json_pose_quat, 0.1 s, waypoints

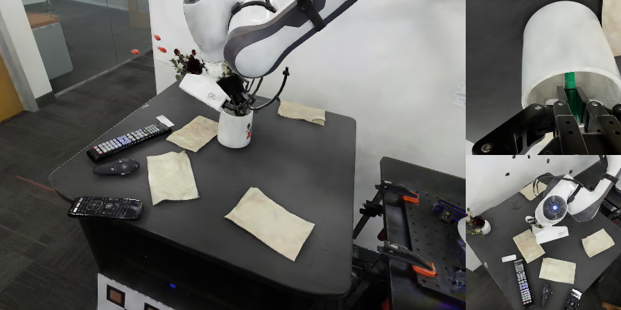R 630 -127 86, -18 -40 -90, 91 -40 0, 15. Camera 444 525 481, 22 -74 -63, -93 -35 9
{"arm": {"position": [0.630, -0.127, 0.086], "rotation": [0.125, 0.817, 0.531, -0.189], "gripper": 0.015}}

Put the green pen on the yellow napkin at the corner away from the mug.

{"arm": {"position": [0.627, -0.130, 0.116], "rotation": [0.122, 0.816, 0.533, -0.186], "gripper": 0.000}}
